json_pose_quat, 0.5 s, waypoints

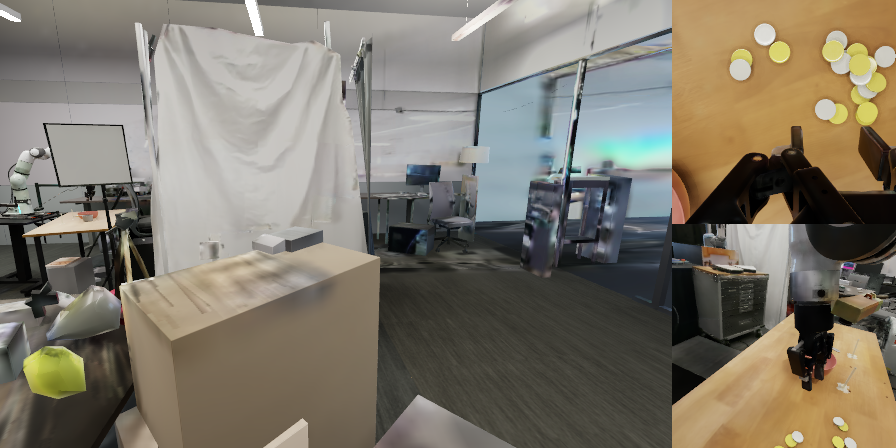R 536 154 164, -25 1 -97, -1 100 2, 43. Camera 2899 -3476 615, 7 98 -20, 100 -7 0
{"arm": {"position": [0.536, 0.154, 0.164], "rotation": [0.128, 0.008, -0.992, -0.008], "gripper": 0.043}}

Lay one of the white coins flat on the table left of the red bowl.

{"arm": {"position": [0.479, 0.070, 0.060], "rotation": [0.015, -0.072, -0.997, 0.002], "gripper": 0.042}}
